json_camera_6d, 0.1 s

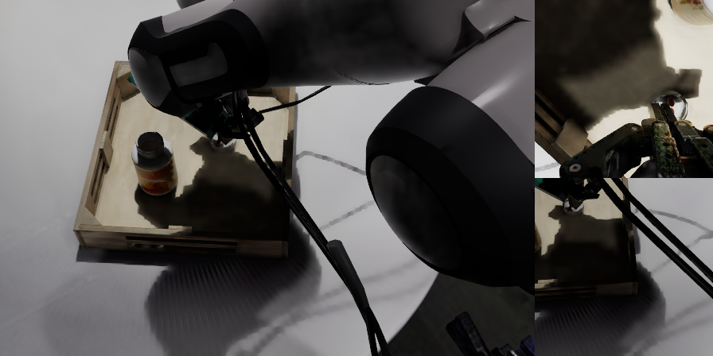R -59 -64 959, 0 56 83, -74 -56 38, 5. Camera 806, 0 -55 -83
{"arm": {"position": [-0.059, -0.064, 0.959], "rotation": [-0.677, 0.612, -0.408, -0.736, -0.562, 0.377], "gripper": 0.005}}

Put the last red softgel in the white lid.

{"arm": {"position": [-0.061, -0.068, 0.970], "rotation": [-0.661, 0.625, -0.416, -0.751, -0.549, 0.368], "gripper": 0.000}}
